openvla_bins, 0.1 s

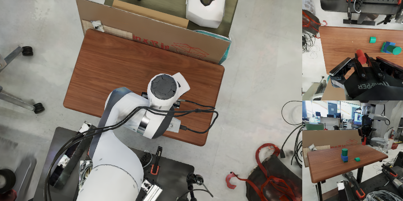R 32 8 1142, 0 13 99, -98 -21 2, 30. Camera 1267, 1 -11 -99

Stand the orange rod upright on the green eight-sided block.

117 126 127 128 128 128 0
